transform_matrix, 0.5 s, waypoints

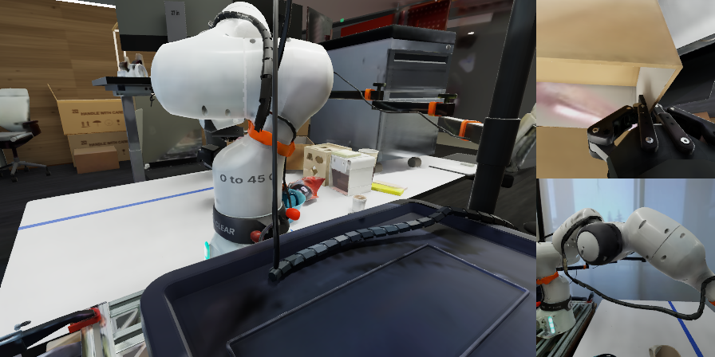R 831 -380 132, 54 -31 -78, 51 86 1, 4. Camera -372 213 376, 79 -54 -31, -56 -83 0
matrix: -0.673 0.506 0.539 0.831 0.404 0.862 -0.306 -0.380 -0.620 0.012 -0.785 0.132; gripper: 0.004

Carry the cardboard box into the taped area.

matrix: -0.703 0.494 0.512 0.822 0.397 0.870 -0.293 -0.377 -0.590 -0.003 -0.807 0.159; gripper: 0.000
